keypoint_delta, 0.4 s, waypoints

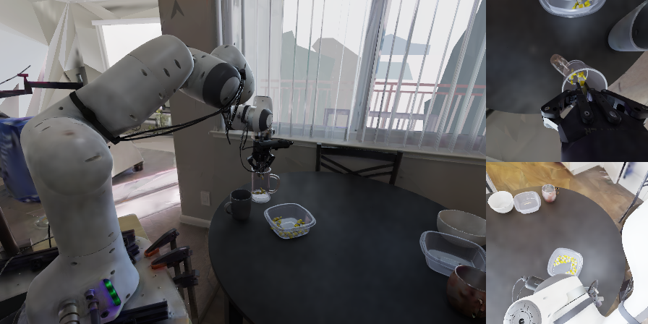R 83 487 1037, 0 100 -1, -95 0 -31, 13. Camera 611, 0 38 92, 100 -1 0

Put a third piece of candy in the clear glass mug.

R500502500486499498510499506
